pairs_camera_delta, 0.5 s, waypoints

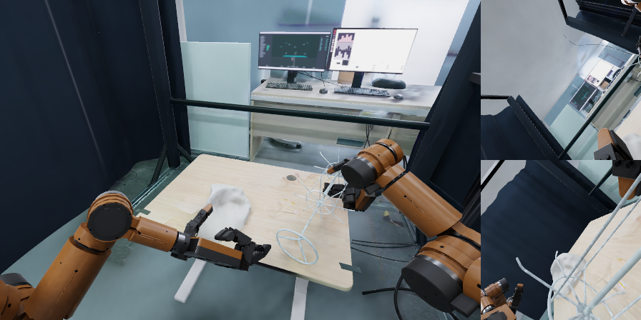R 353 76 914, -85 -22 48, 2 -92 -39, 61, tips -95 -71 151, -116 -140 155, -88 -154 152, -38 -89 37, -19 -109 36. L -37 164 660, 18 -70 70, 98 19 -6, 151, tips -93 46 167, -183 208 115, -160 232 111, -37 91 42, -18 109 36. Base. Camera 649, 0 -87 -50

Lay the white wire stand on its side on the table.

R: position x=+28 y=+20 z=-8 rotation rx=-6.9 ry=+10.1 rz=-0.6 grip=-2 thumb thumb_x=+0 thumb_y=+0 thumb_z=+0 index index_x=+0 index_y=+0 index_z=+0 middle middle_x=+0 middle_y=+0 middle_z=-1 ring ring_x=+0 ring_y=+0 ring_z=+0 little little_x=+0 little_y=+0 little_z=+0 | L: position x=+0 y=+0 z=+0 rotation rx=+0.1 ry=+0.0 rz=+0.0 thumb thumb_x=+0 thumb_y=+0 thumb_z=+0 index index_x=+0 index_y=+0 index_z=+0 middle middle_x=+0 middle_y=+0 middle_z=+1 ring ring_x=+0 ring_y=+0 ring_z=+0 little little_x=+0 little_y=+0 little_z=+0 | base forward=+0 left=+0 turn_left=+0.0
